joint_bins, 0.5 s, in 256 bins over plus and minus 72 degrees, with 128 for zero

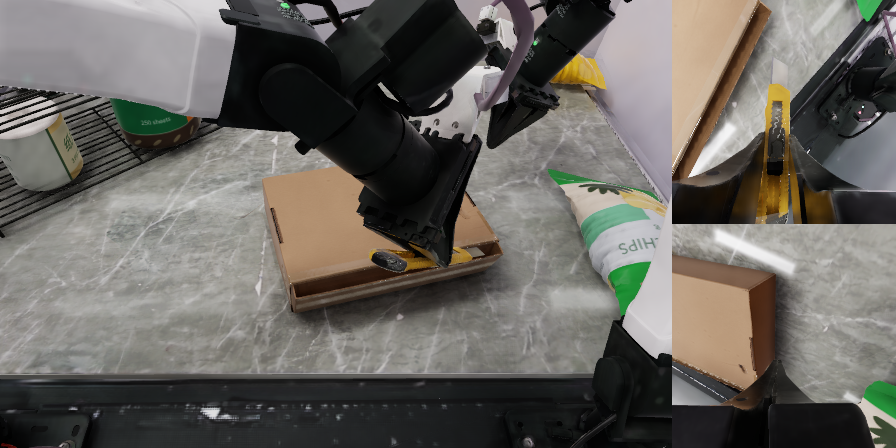R joints -3 116 97 -67 -26 -17, 376 -256 107, 9 44 -89, 30 -87 -40, 0. L joints -71 100 81 -31 0 -31, 135 -128 158, 22 -62 -75, -68 -65 34, 23. Camera -148 -18 495, 68 -4 -73, -2 -100 3

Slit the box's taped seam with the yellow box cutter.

128 128 128 128 128 128 0 119 159 112 203 113 155 0
